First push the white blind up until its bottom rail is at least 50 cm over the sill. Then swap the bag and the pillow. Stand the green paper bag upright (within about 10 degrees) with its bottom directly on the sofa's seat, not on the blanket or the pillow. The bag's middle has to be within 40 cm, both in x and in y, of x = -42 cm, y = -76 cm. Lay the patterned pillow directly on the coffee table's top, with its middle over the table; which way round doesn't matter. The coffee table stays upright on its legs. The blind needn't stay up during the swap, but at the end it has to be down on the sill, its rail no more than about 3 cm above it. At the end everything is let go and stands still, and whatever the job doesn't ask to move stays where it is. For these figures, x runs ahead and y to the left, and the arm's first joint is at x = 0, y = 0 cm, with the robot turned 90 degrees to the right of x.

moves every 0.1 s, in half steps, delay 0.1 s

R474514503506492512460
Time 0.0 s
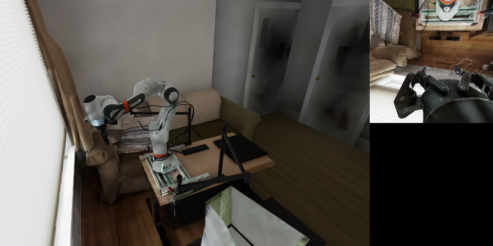C527 R367679533500597525550521416089e469604578

R448528504513482522460
R428542506519474531462
R422552504523470535473
R420554505523468535483
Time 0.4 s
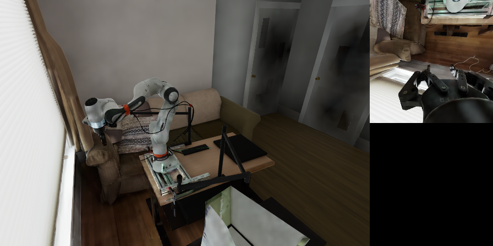C527 R358683534485594531554534423056e468604577

R420552507523470537494
R418550509521470537500
R418548511521470537500
R418548511521472537500
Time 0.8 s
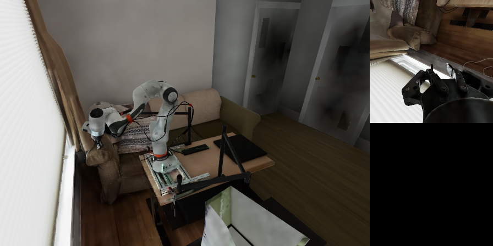C527 R347690534465586536557550435049e467604575

R418548509521472537500
R418548507521472537500
R418548505521470535500
R418550503519470535500
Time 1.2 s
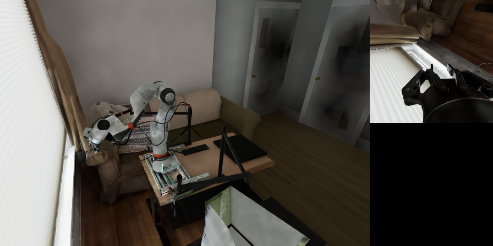C527 R333697536441570539553571454049e461603570

R418550501519470535500
R418552499517470533500
R418552497517470533500
R416552493517470533500
